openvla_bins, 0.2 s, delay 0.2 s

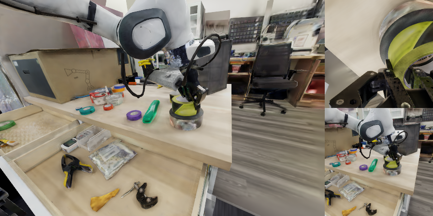R 120 -10 431, 37 74 56, -50 -35 79, 22. Camera 281, -7 -89 -44

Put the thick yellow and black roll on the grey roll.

128 128 128 128 128 128 0
